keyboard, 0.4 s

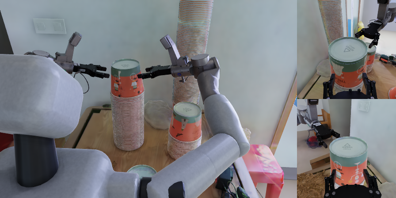R -14 383 892, -86 30 42, 43 -1 90, 70. L -189 386 902, 90 29 32, 33 0 -94, 70. Camera 810, 1 50 87, 100 -1 0

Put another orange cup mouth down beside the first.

R> a12 f1 w6 q1 j1 L> d14 r1 w5
